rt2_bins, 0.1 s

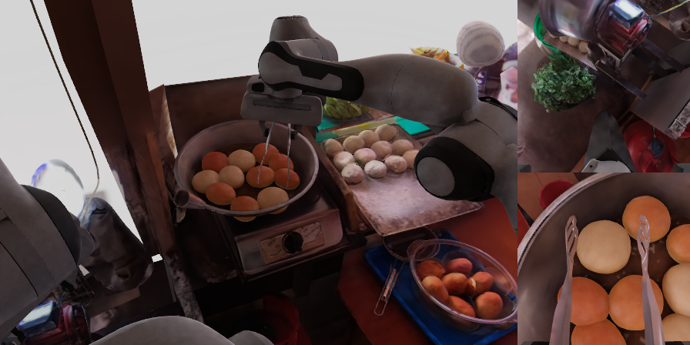R 639 47 288, -21 10 -97, 34 94 3, 57. L 154 512 408, 0 -1 -100, 75 -66 0, 78. Camera -242 279 983, 72 -15 -67, -20 -98 0

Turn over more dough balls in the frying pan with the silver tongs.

0 128 132 129 128 126 140 71 128 128 128 128 128 128 0
